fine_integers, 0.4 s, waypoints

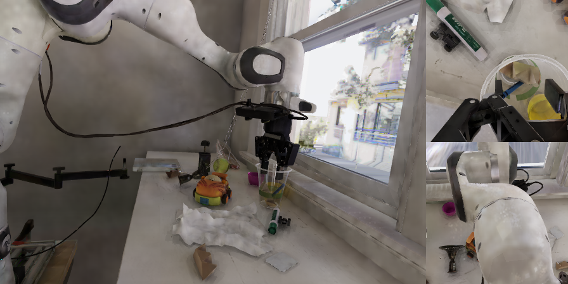R 658 -9 91, -2 0 -100, -25 97 0, 53. Camera 304 -579 255, 30 94 -14, 95 -29 8
65800,-877,9127,3957,-30981,9,5341

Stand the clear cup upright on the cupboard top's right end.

66241,-803,7727,4003,-31152,25,5429
